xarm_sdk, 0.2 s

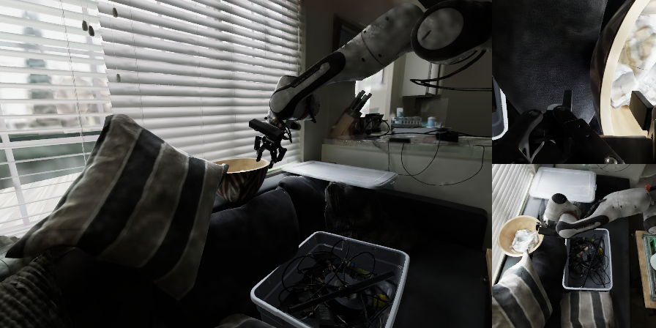R 807 -64 189, 36 2 -93, 93 5 36, 60. Camera 211 690 392, 66 -72 -21, -74 -67 -3
arm.set_servo_cartesian([807.2, -64.5, 189.4, 158.9, 0.0, 92.9])
arm.set_gripper_position(587)

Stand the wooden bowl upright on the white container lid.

arm.set_servo_cartesian([826.7, -63.3, 166.0, 157.1, 0.2, 92.8])
arm.set_gripper_position(584)
